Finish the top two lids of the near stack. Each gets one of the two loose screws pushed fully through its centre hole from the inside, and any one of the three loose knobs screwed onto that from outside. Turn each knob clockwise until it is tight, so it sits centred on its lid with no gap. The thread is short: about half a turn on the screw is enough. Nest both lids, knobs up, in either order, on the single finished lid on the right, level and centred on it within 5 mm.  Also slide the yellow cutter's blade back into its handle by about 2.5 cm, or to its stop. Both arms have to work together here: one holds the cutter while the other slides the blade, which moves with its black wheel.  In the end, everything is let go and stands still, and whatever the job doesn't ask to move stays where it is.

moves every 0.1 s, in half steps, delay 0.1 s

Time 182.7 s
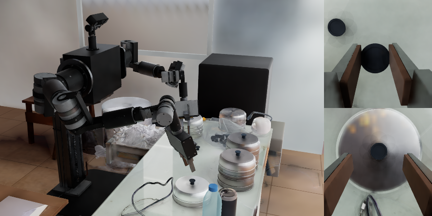C520 R529674569531594514542500409044e424622560 L535684684506595470402500480023e522645783

L504422518
L504422518
L502456510
L501490502
hold
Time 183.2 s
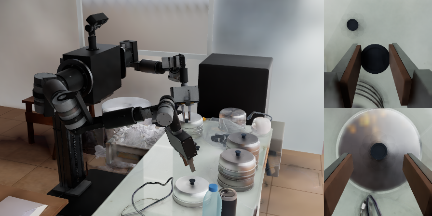C520 R529674569531594514542500409044e424622560 L536672686507595469402500480023e524638783

hold
L500500500501498502490e499498498
L501502502501494502490e499498498
L500502506503490501490e500498500
L499502509503486503490e500498500
L500502511504480505490e500498500
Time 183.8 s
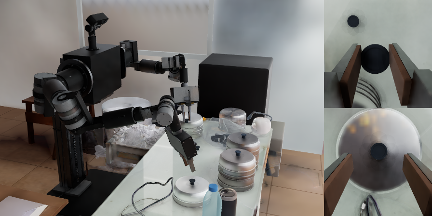C520 R529674569531594514542500409044e424622560 L536673688507596472405499470023e524638783

L499504515505476507490e503498501
L499504515505474507490e503498501
L500506517504470505490e503498501
L500506522506466504490e503496501
L500506523507462506490e503494501
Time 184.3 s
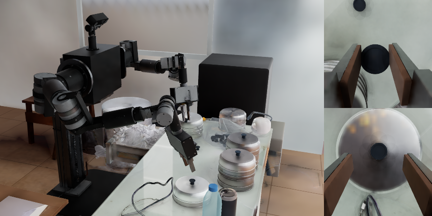C520 R529674569531594514542500409044e424622560 L535674693509597479418496444023e525637784

L500504523507460506490e503494501
L499504526506458504490e503496501
L499504526506456504490e503496501
L502506527507454502490e503494501
L502504529507452502490e503494501
